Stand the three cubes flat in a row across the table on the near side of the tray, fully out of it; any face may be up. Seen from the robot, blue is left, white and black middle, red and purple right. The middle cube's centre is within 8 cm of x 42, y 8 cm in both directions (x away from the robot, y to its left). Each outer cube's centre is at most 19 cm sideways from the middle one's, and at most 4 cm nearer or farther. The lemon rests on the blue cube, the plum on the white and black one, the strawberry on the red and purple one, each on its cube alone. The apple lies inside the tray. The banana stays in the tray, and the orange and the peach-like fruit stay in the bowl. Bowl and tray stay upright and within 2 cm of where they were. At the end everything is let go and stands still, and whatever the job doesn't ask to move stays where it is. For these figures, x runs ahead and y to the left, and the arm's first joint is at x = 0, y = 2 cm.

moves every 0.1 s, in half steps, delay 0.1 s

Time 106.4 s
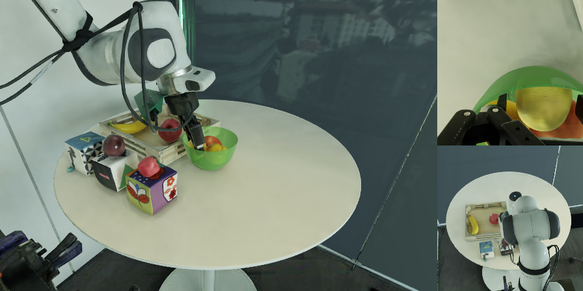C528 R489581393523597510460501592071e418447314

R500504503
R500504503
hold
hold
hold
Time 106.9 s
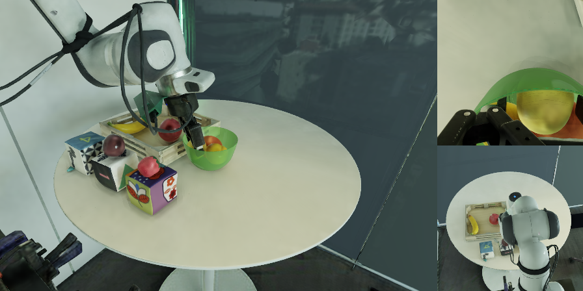C528 R488582393523597509459501591071e418448314

hold
hold
R500498503501500501460
R500498503501500501460
R500498503501500501460
R500498503500500500460
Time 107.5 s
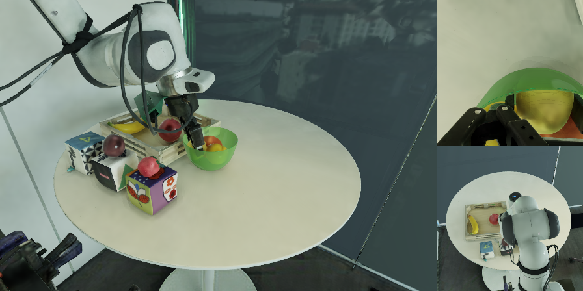C528 R489581393524597510459501591055e418448314

R500480500500500500460
R500460500500500500460
R494424500499500501460
R488394495497498503460
R456398490489492509490
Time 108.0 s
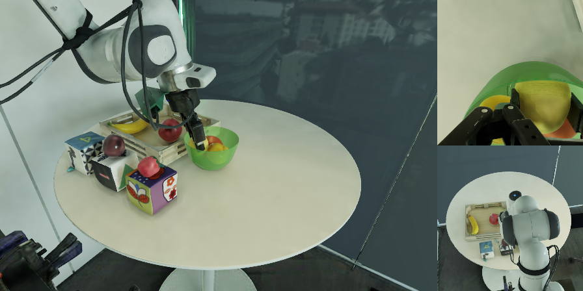C528 R490577394524596510460500592049e417447313

R423416487485484514490
R397438486481478518490
R413462487485482516490
R411476485484480518490
R408484480483478517490
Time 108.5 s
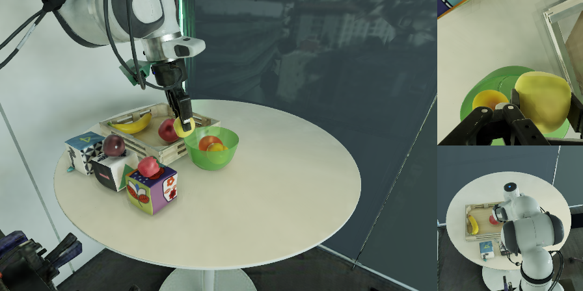C528 R479565395518598505454504589049e412442305

R397486480480476520490
R414484482484480515490
R410484484484478518490
R407484481483478519490
R397484480481476521490
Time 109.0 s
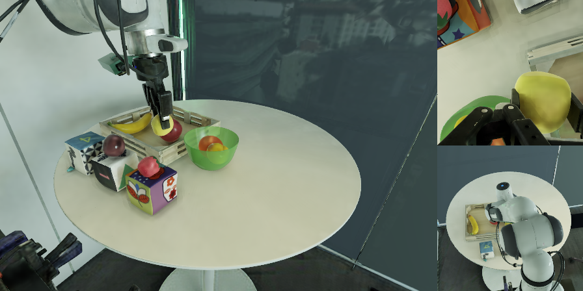C528 R464564394510599497444508582049e409440304

R417484485485480516490
R414484488484478515490
R410484487481478518490
R399486485480476520490
R417486488484480518490
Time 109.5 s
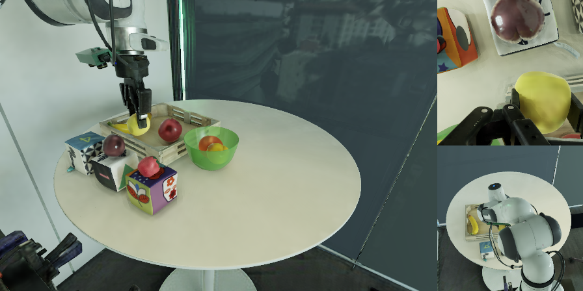C528 R449564392502599488434511575049e406440304

R416488489484480518490
R414490488483478519490
R403492489481476521490
R420494493484480518490
R417500493484480518490
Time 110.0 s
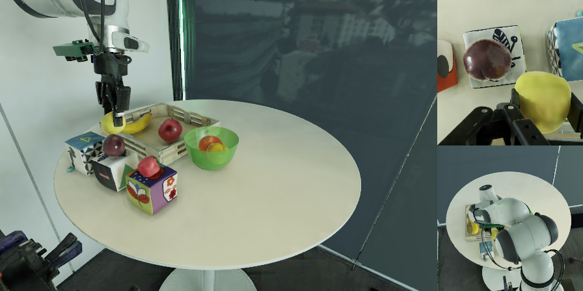C528 R431564391495597478425511565049e404440305

R420502493481480518490
R420504493481480518490
R435502495485482516490
R446508497487484515490
R457510497489488512490
